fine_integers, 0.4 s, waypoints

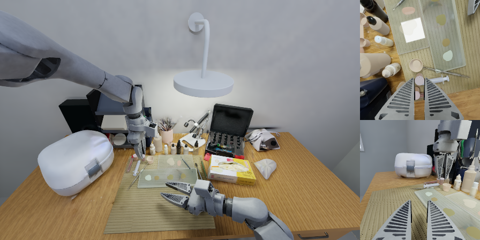R 235 77 48, 38 89 -24, 92 -39 1, 39. L 416 217 65, -1 0 -100, -98 19 1, 23. Base. Camera -113 26 637, 83 -1 -56, 0 -100 1
23495,7708,4821,-17099,-11388,-13421,3912,41617,21704,6472,19925,-24239,-60,2297,0,0,0

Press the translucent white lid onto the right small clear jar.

23495,7713,4819,-17108,-11401,-13416,3996,41773,21624,5353,19982,-24226,11,1571,-2,6,1
